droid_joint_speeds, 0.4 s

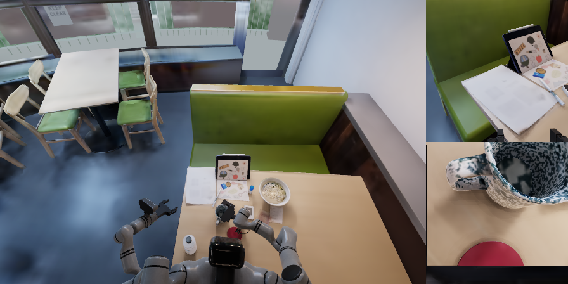R joints 47 113 -128 -77 -148 -89 187, 316 -127 8, 13 -12 -98, 78 -61 18, 0. L joints 6 -108 60 92 104 75 -119, 374 304 157, 69 -44 -58, -55 -84 -2, 66. Camera -73 56 1288, 65 2 -76, 6 -100 2

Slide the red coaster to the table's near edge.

[0.00, 0.07, -0.27, -0.25, -0.01, -0.05, 0.05, 1.00, 0.00, 0.28, -0.05, -0.21, -0.39, 0.39, 0.34, 0.00]
